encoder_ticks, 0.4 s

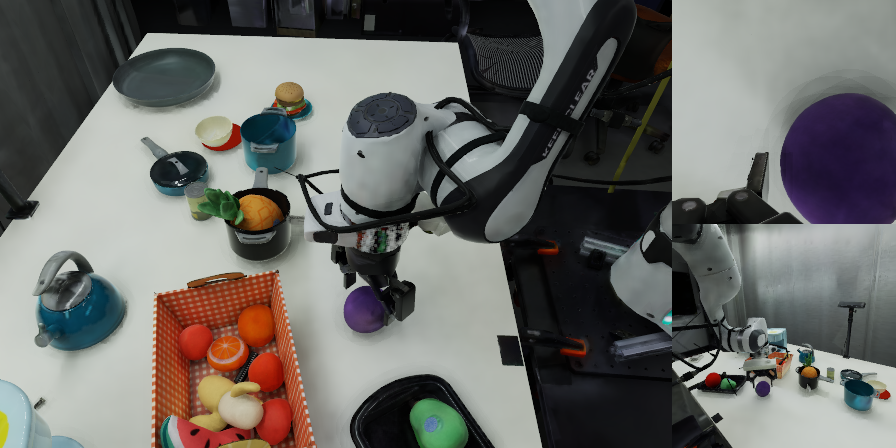R joints -26 17 34 -141 -22 153 -19, 466 90 43, -1 0 -100, -72 69 0, 85. Camera 481 507 668, 6 -68 -74, -100 -9 0
1756,2242,2429,446,1792,3794,1836,85

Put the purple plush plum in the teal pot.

1781,2248,2408,445,1789,3809,1843,25
